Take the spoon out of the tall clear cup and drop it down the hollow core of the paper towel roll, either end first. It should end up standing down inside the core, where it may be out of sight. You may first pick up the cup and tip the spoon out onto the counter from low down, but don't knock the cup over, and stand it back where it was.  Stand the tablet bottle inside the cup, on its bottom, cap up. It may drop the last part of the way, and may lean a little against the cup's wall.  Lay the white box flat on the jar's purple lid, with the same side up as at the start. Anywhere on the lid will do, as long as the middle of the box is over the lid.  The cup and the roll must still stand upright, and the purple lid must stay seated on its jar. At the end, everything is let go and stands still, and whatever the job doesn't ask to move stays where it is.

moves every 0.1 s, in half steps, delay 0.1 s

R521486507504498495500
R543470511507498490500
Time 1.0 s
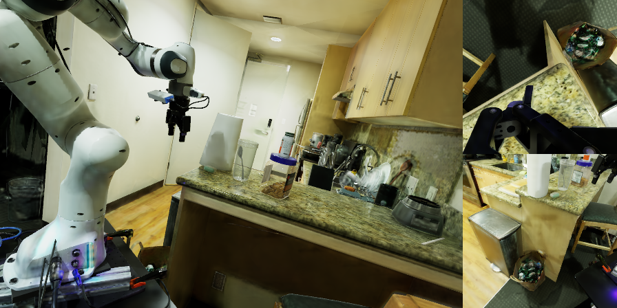C511 R453547486507599509435498576089e390468376

R581442521516496482500
R613418527520492475500
R635402530524490470500
R643396532525490468500
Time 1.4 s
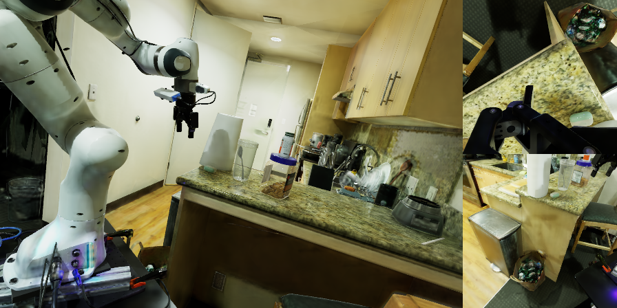C511 R466538490517597519434497575089e390468377

R644396535525490468500
R646398537523490467500
R633408537520490471500
R623418536517490474500
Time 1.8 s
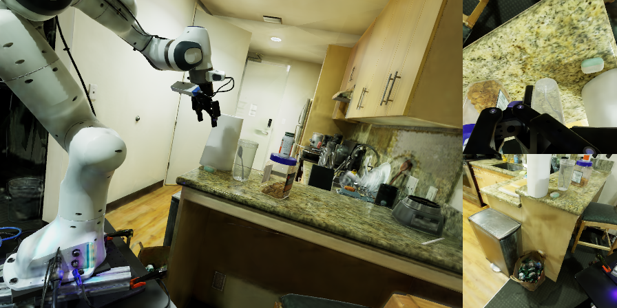C511 R483525494529590532431497573089e391467378

R597438530511492478500
R576454524507492483500
R549470517504494489500
R532482512500496492500
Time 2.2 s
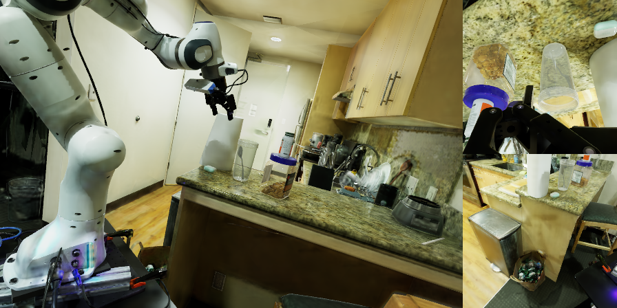C511 R495517497536585539429498570089e394465381

R523486507500496494500
R519488506500498494500
R518490503499498496500
R518490503
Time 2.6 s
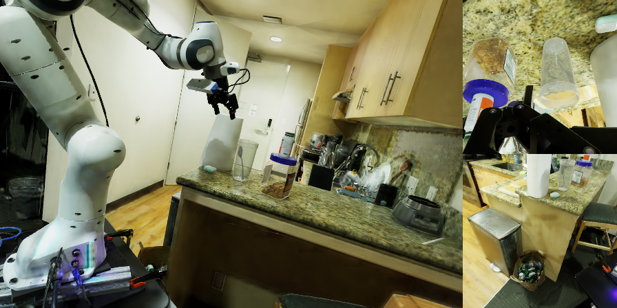C511 R497516498537584540429498570089e395465382

R516492503
R512496502
R508498502
hold
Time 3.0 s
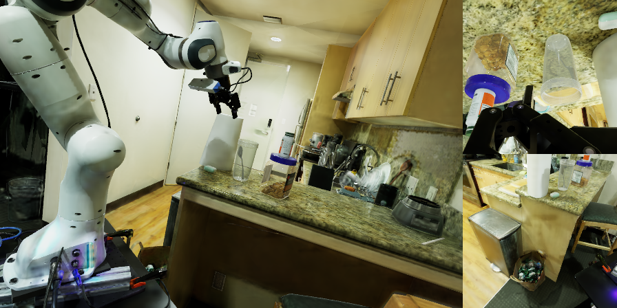C511 R499515498538583540428500570089e396464382

hold
hold
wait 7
R507520504503492505500
R516542509503484509500
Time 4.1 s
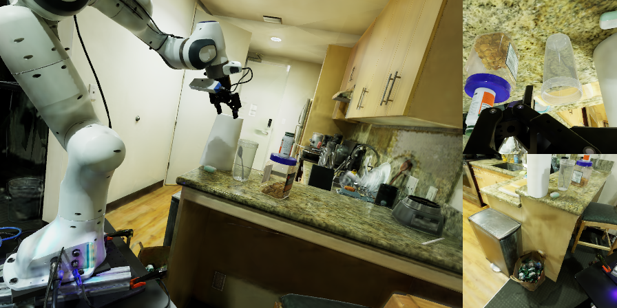C511 R499515498538584540428500569089e397464383

R533582523508470521500
R542616538513460531500
R552640548518452537500
R561650555520450538500
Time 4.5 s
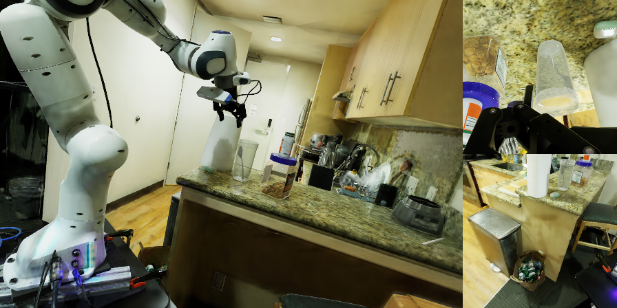C511 R504525499524585547419491558089e406462385

R560640556523452528500
R561624559526456518500
R552600556530466505500
R545582552533472496500
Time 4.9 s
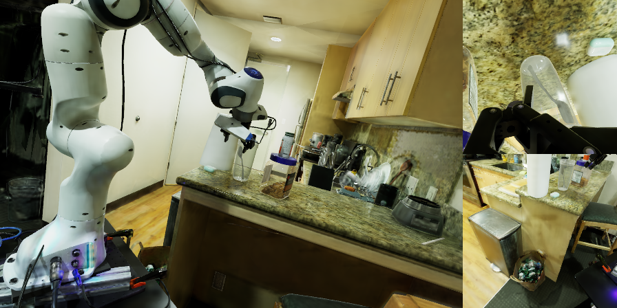C511 R514549504498579561410472534089e424460397

R532558544535480488500
R527544536534488484500
R522530530536494478500
R518524524537500474500
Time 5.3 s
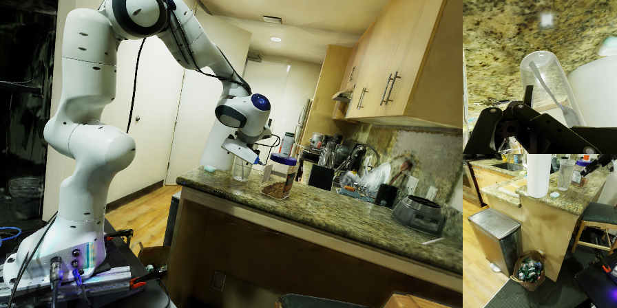C511 R519557509498568574406474521089e430461406

R512522516541506469500
R505522510542508465500
R501518503544512461500
R500512500544516459500
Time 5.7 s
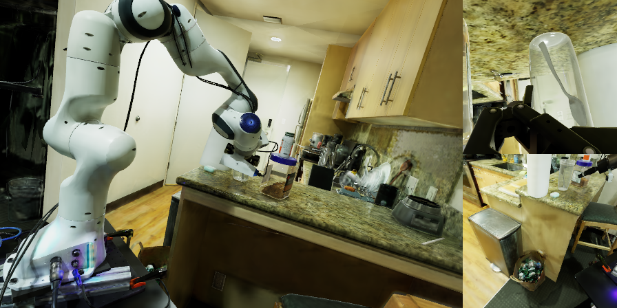C511 R522559511509552585403485519089e431462409

R496504501538514466500
R492498500532512470500
R493494502522508482500
R493492502514504490500
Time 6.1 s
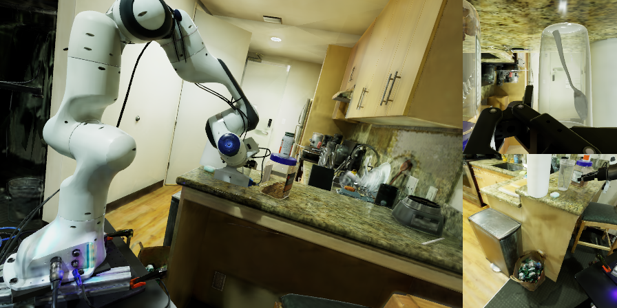C511 R523561511523534591403499525089e432462410

R492492504509502497500
R492492504509500499500
R492492504508500500500
R492494504508502500500
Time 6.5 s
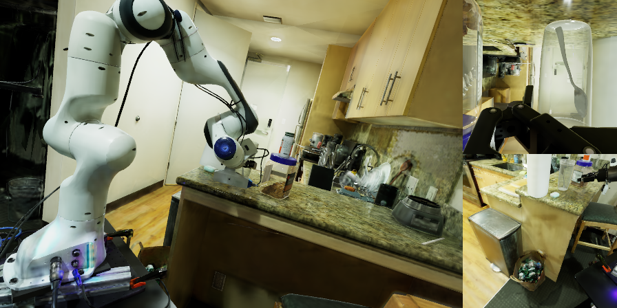C511 R523561511524531592403501525089e432462409

R493496502
R493498502
R493498502
R496498501
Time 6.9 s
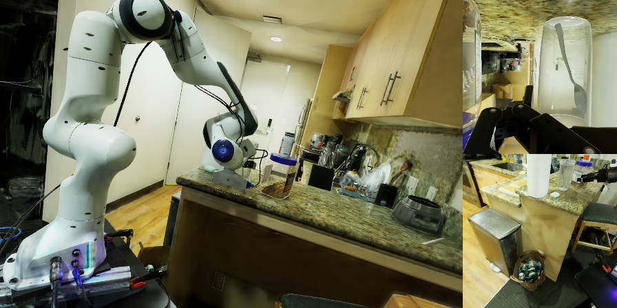C511 R522561511525528593403501526089e432462409

R497498501
hold
hold
hold
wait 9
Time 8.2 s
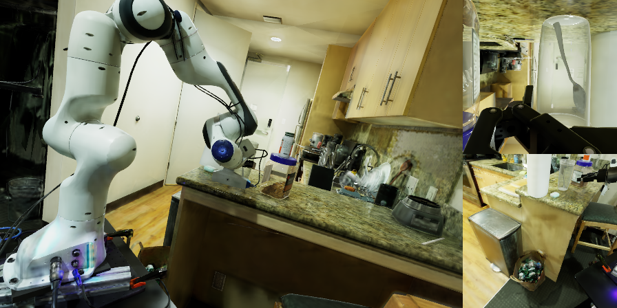C511 R522560511525528593403500526089e432462409

R508506521
R516510543
R523518566
R531526583
R535536589
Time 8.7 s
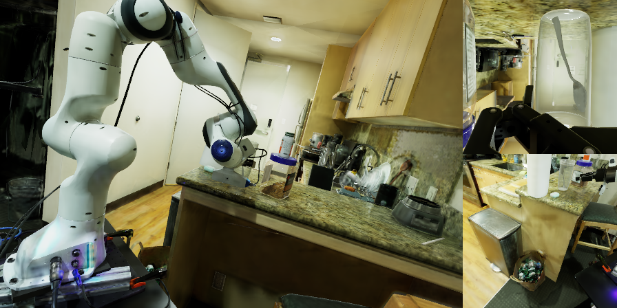C511 R523559516526526593404500527089e432462413

R535544589494498500500
R535544582494498500500
R533542575
R532538571
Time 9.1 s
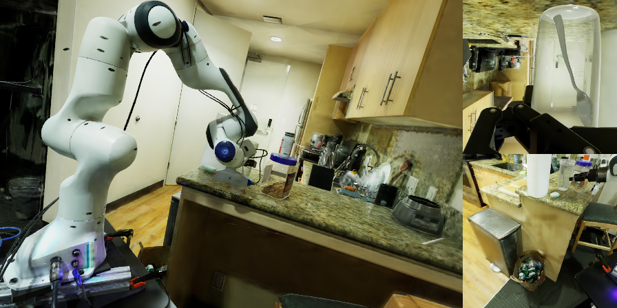C511 R525563526525527593403502526089e435465422

R529536568
R527534563
R525532560498500506500
R521528546498500506500
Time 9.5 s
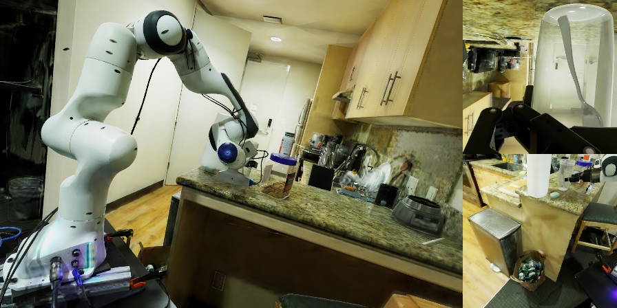C511 R528565533526527593403503526089e437468429

R516524534498500506500
R511524526498500506500
R504522520498500506500
R503522518500500506500
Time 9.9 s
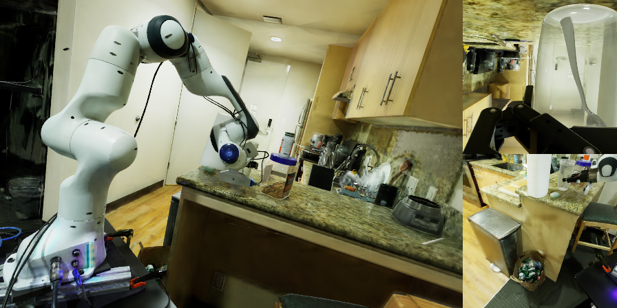C511 R528566535525528593403503526089e437469431

R503520518
R503520518
R503520516
R503518516
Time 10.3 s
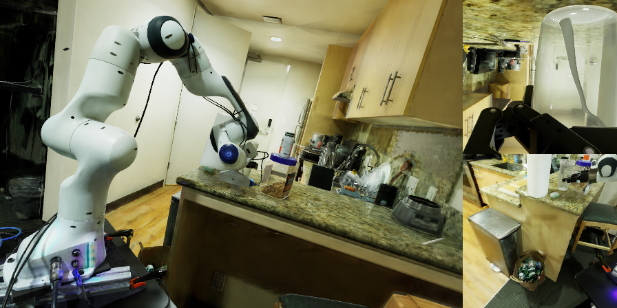C511 R528566535526527593403502526089e437469432

R503518516
R503518516
R507514513
R506508506
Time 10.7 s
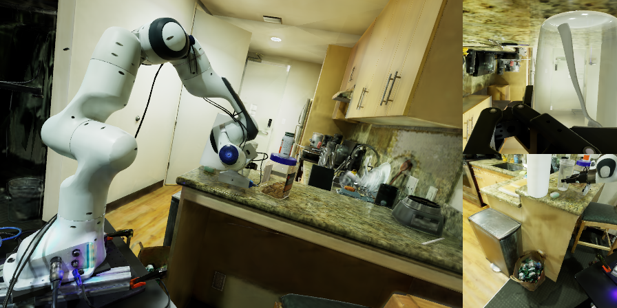C511 R528568537525528593403501526089e438470433

R508502500
R507496498
R504492495
R499494496
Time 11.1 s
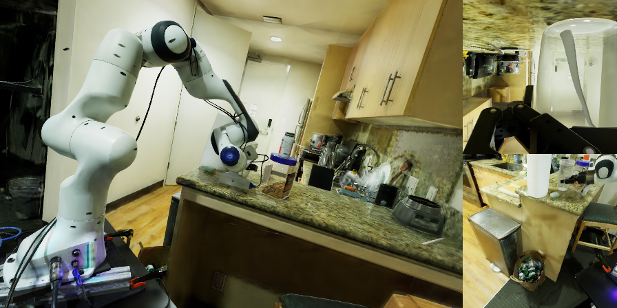C511 R529569537525528593403500526089e439471435

R497494497
R497494497
R497494497
R497494497
R497494497
R497494497
R497496497
R497498497
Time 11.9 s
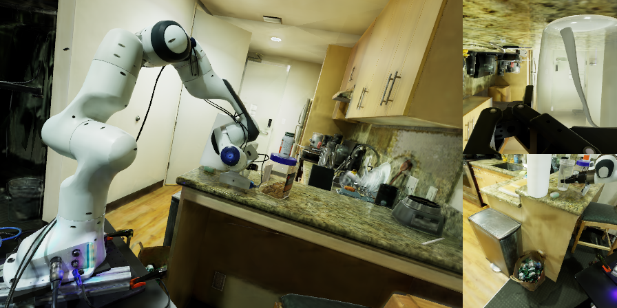C511 R529569537525528593403500526089e439471435

R495500496
R495502496
R495504496
R495504496
R497504497
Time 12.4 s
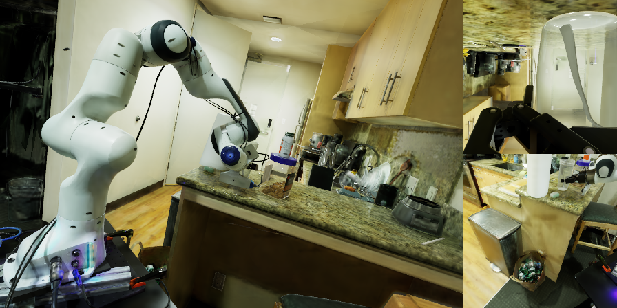C511 R529568537525528593403500526089e438471434

hold
hold
hold
hold
R500500500498500499460
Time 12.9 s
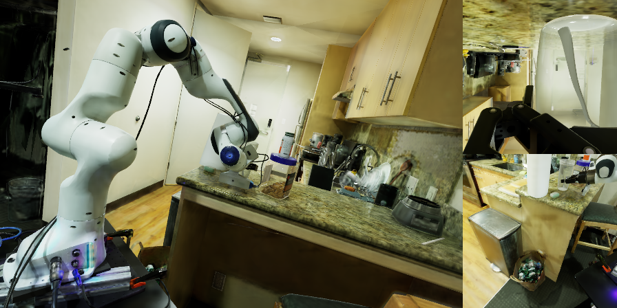C511 R529568537525528593403500526089e438470434

R500500500498500499460
R500500500498500499460
R500500500498500499460
R500500500498500499460
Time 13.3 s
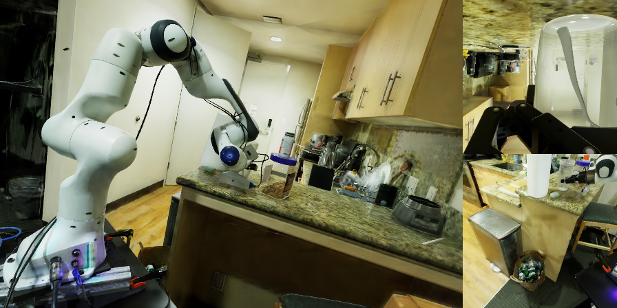C511 R529568537525528593403500526085e438470434

hold
hold
hold
hold
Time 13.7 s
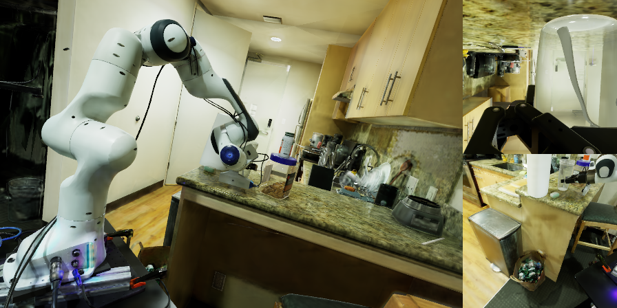C511 R529568537525529593403500526085e438470434

R495482484
R490462465499498497490
R469454446487488490490
R452446431479478481490
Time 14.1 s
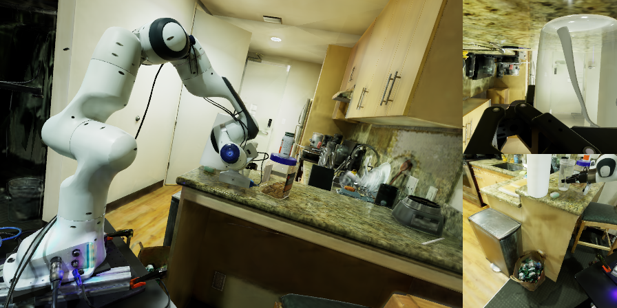C511 R527567534523532592403503523085e437468430

R436454423468468473490
R425462424462460467490
R416474428458458466490
R410484432456458467490
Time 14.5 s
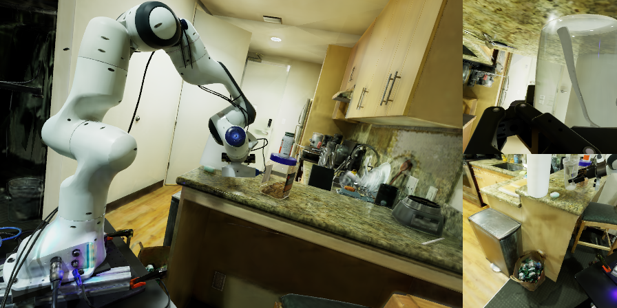C511 R519563522513549586403524501085e432463417

R408490440455464471490
R408492444455470476490
R412496447455480484490
R413498450455488488490
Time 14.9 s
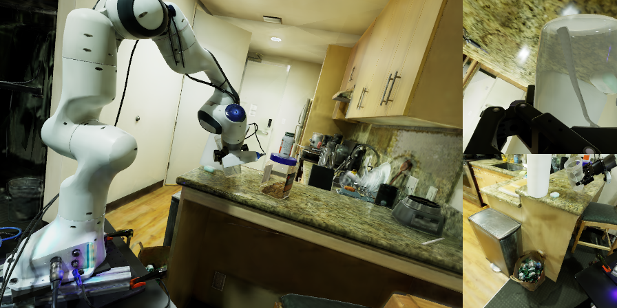C511 R509563514508566575409536478085e427461406

R419502452459502496490
R427506452461512498490
R435510453463522505490
R443514455464530508490
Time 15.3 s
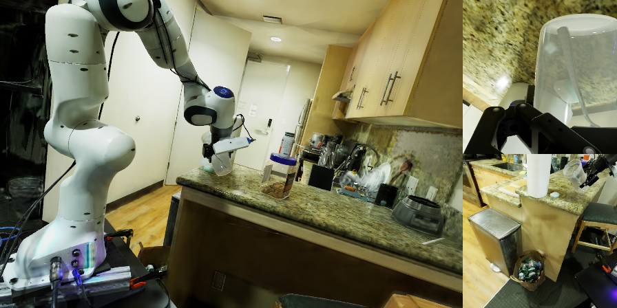C511 R497562508511583555412534466085e419460397

R447516456465540512490
R448520459464546516490
R449520461464556520490
R453520464466564523490
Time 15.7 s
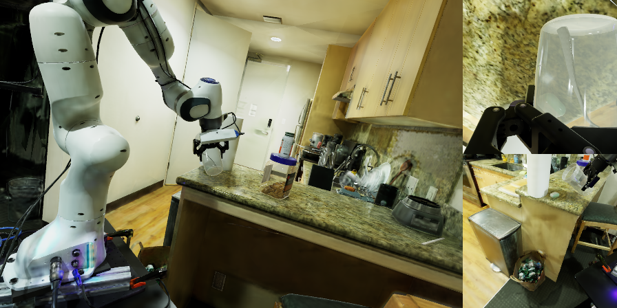C511 R488564504516591537406526477085e410460396

R457520470466572523490
R462516475468578523490
R462514480467580525490
R463514484467582525490
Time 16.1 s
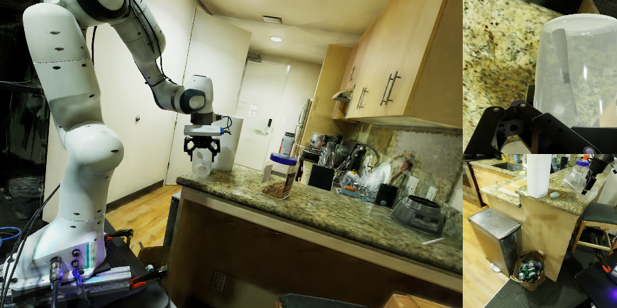C511 R481567499517597519401517502085e406461398

R464516489467584525490
R464520493464584527490
R463522497464582527490
R465522499464582529490
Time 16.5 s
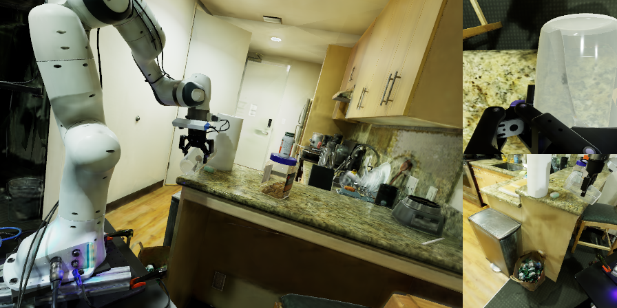C511 R473569495510599496410510542085e408460404

R472516504461572530490
R479508508458564533490
R491496516455548538490
R501486523453536542490
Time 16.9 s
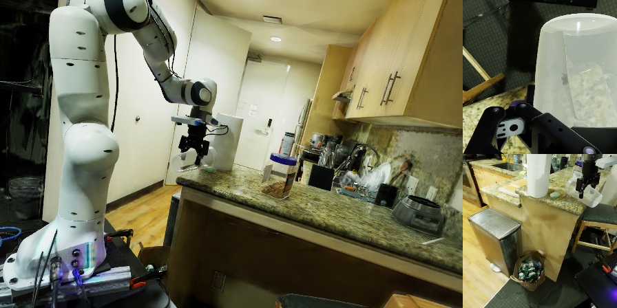C511 R469570493496598480424510564085e415461411

R511480531455524545490
R520480536454516546490
R523486534460510542490
R523492532465508537490
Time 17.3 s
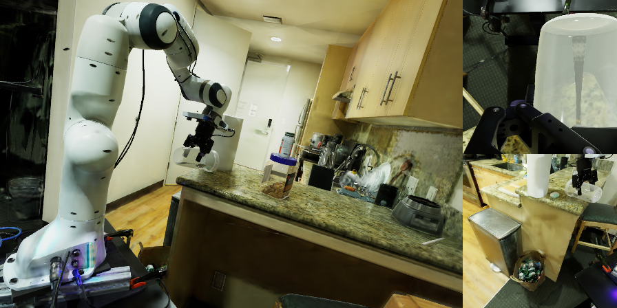C511 R470565495475588461428510569085e432465423

R517498526475508528490
R509500518482508517490
R503498509486506510490
R499496504487506507490
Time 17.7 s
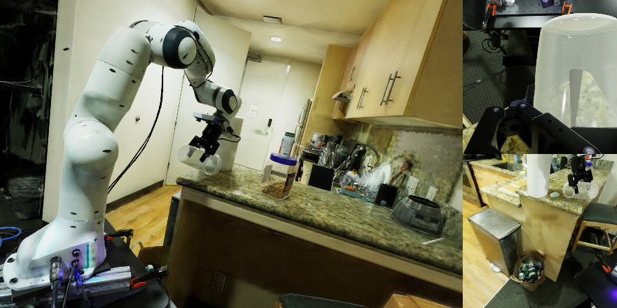C511 R472566498466583456428508569085e442470430

R496494501490506505490
R496496501490506505490
R496500501492504506490
R497502503494502505490
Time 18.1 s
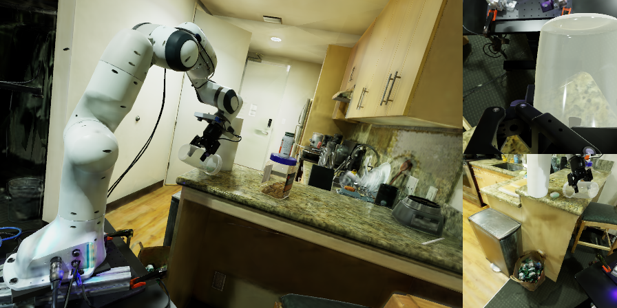C511 R472565498465581454429509570085e444471431

R497504501
hold
hold
hold
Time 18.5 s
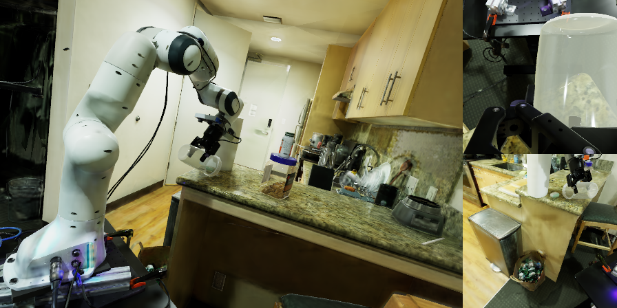C511 R472566499463580452429509570085e445472432

R498496499
R498496499
hold
R499498497
R499498497
R477498478
R456498459
R430498434
R413500416
R404502405
